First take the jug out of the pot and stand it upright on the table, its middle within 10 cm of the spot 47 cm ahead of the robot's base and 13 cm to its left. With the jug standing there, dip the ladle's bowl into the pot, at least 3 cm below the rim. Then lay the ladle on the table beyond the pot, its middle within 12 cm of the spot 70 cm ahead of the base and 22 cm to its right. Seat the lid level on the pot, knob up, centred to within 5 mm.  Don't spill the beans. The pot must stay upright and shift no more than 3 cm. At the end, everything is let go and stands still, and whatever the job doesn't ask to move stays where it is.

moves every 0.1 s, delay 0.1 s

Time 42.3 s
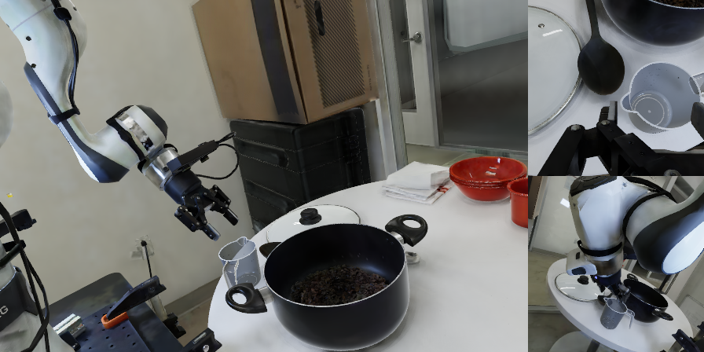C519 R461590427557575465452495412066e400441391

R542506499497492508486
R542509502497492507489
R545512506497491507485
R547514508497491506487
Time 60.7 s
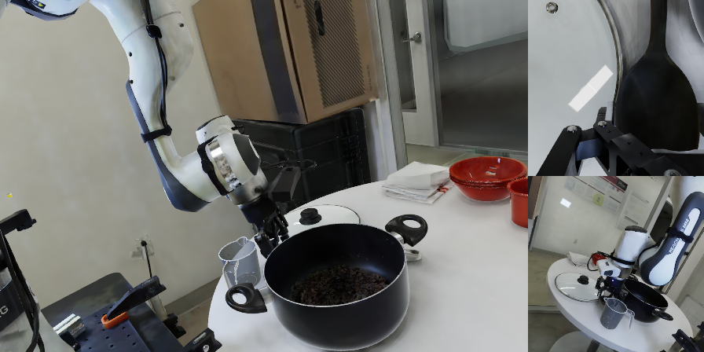C519 R489614426526596495476501403070e438455393

R498498502499486500490
R498498502499486500490
R499499502500486500490
R499499502500486500490
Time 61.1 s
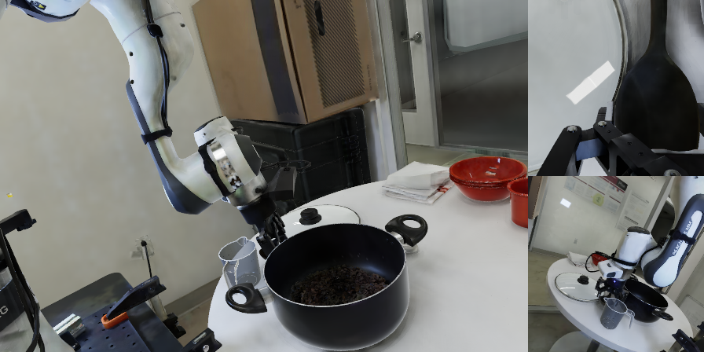C519 R489614426527596497487501401070e437455394

R499499502500489500490
R499499502499492500490
R499499502499495500490
R499499502499496500490
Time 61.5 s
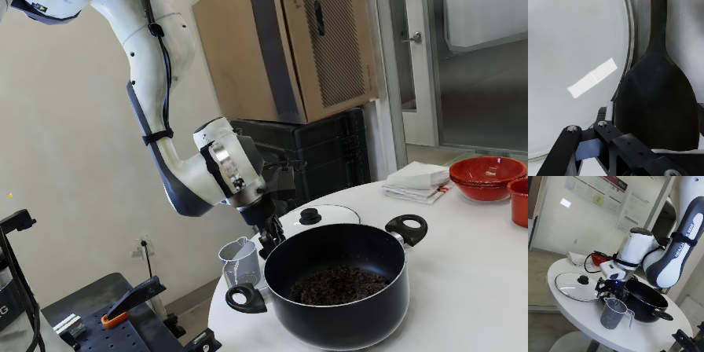C519 R489614426527596500495501400070e437456394

R499499502499497500514
R499499502499497500511
R499499502499498500511
R499499501500499500505
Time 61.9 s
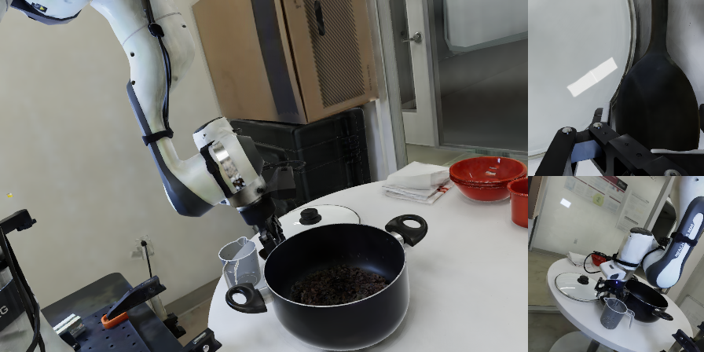C519 R488614427527596500497501400078e437456394

hold
hold
hold
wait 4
R498492501
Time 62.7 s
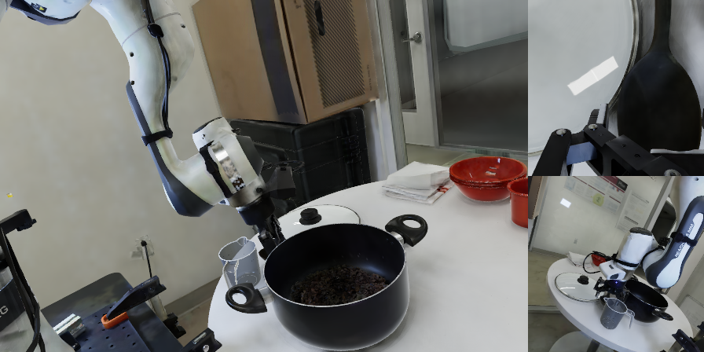C519 R488614427527596500498501400081e437456394

R495485501
R494471503
R493459504499500501500
R506449507497500504491
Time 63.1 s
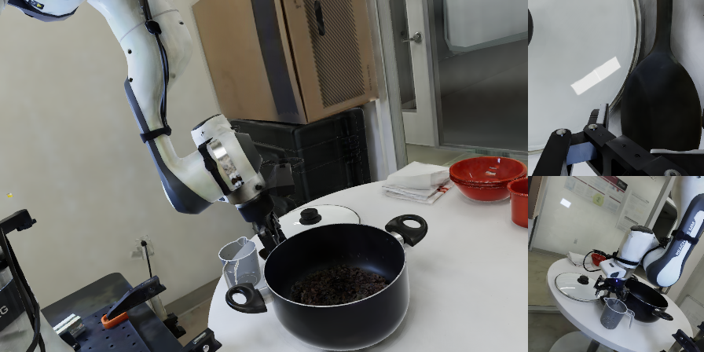C519 R488612428527596501498501400081e437455394

R519443508496501506491
R535447505496501508486
R545456501496501508493
R544469498496500508494
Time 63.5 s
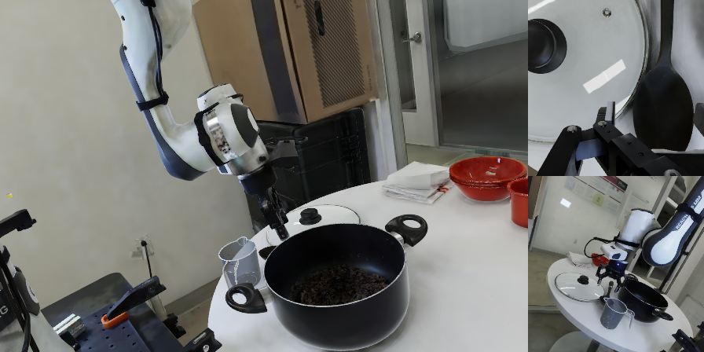C519 R493598431522598499497499400067e443444380

R542485498495500508495
R542496499495500508495
R543502500495500508500
R546508501496501508495
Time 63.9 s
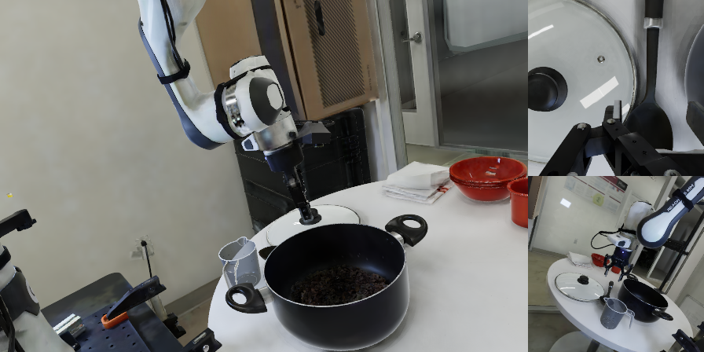C519 R506591429515599495497496400059e451442371

R547511501496501509495
R546512501497501509500
R535511503497501507500
R530510504498501506496
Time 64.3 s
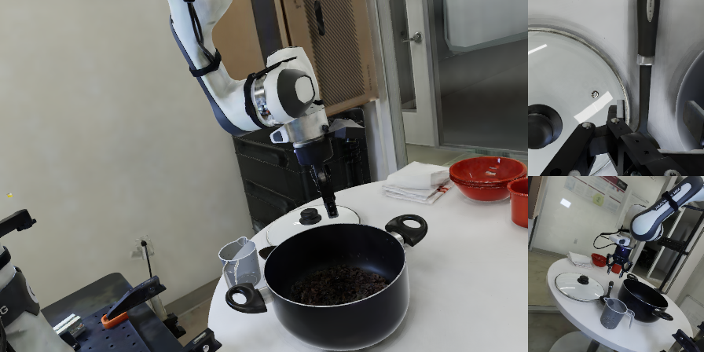C519 R519592428508599492498492400054e459447369

R525508504498501505500
R522506504498501505500
R521505503498501505500
R518505502498501505500
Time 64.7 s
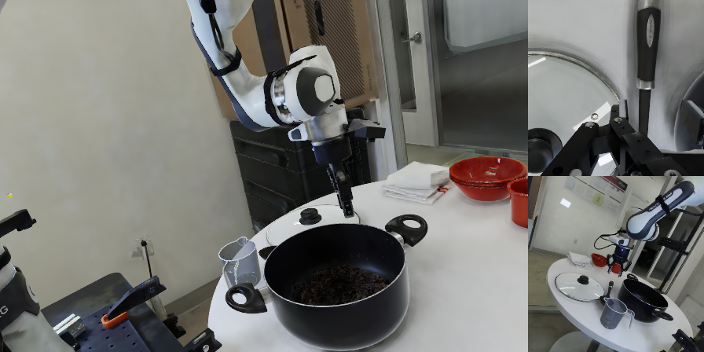C519 R526593428505599491498491400050e463452368

R515505502498501504500
R513505502498501504500
R512504502498501504500
R511504502499501504500
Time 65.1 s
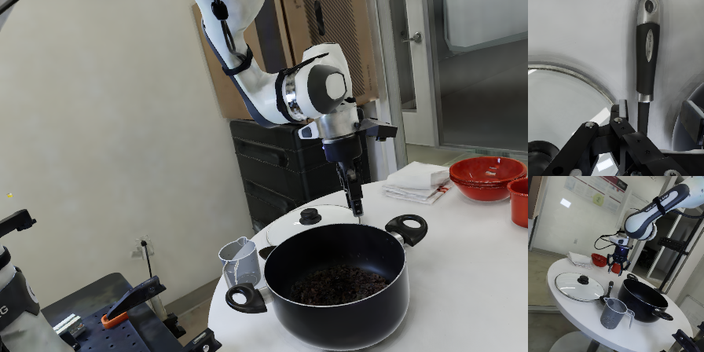C519 R531594428503599489498490401050e465456368

R511503501499501504500
R508503501499501503500
R505503501499502503500
R502502501499502503500
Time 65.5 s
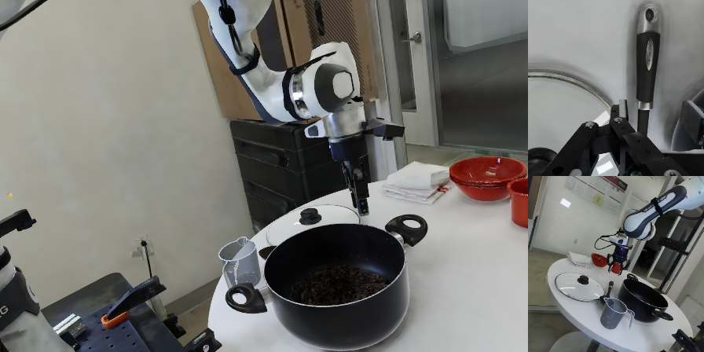C519 R533594428502599489499489401050e466458368

R501502501499501503500
hold
hold
hold
